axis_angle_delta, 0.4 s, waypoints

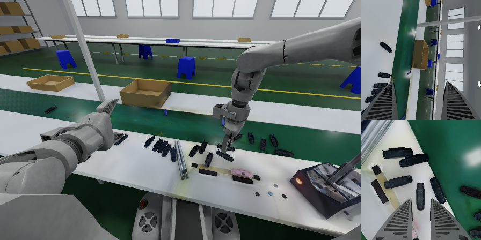R 245 -189 65, 1 0 -100, 78 -63 0, 45. L 186 251 278, 94 0 -33, 33 3 94, 119. Base. Camera -236 26 577, 81 1 -59, 1 -100 0

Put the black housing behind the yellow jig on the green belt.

right position: -0.4 0.2 -1.4; rotation: 0.38 0.79 0.49 0.3; gripper: 4.6
left position: 0.0 0.0 0.0
